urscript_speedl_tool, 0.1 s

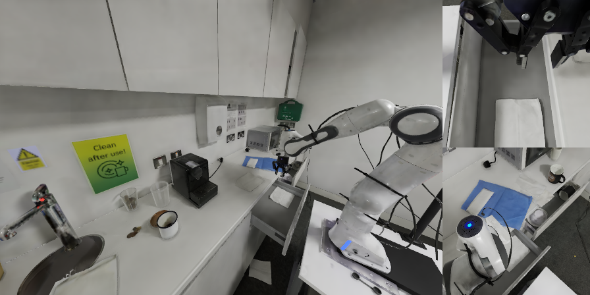R 439 521 802, -1 100 2, -72 -2 69, 39. Camera 605, 0 35 94, 100 0 0

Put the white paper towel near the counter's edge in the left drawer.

speedl(in_tool([0.224, 0.156, -0.010, 0.00, -0.03, 0.06]), a=5)
rq_move(140)
